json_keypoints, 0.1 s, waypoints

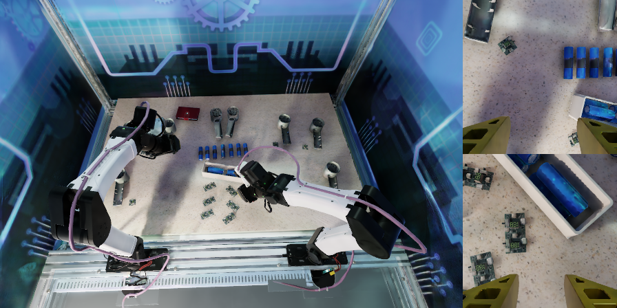R 229 -76 68, 43 31 -85, 61 -79 2, 36. L 359 205 156, 42 -26 -87, 4 -95 30, 52. Camera -147 -8 901, 54 -2 -84, -3 -100 0
{"right": {"points": [177.5, -113.6, 169.9, 212.1, -54.2, 67.7, 246.2, -98.1, 68.8]}, "left": {"points": [308.2, 236.2, 260.0, 360.1, 170.8, 166.5, 357.0, 239.8, 144.6]}}

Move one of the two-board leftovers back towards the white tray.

{"right": {"points": [177.8, -183.9, 221.8, 211.9, -128.3, 114.8, 244.3, -192.5, 116.0]}, "left": {"points": [307.8, 235.5, 260.1, 360.4, 170.7, 166.5, 356.8, 239.8, 144.8]}}
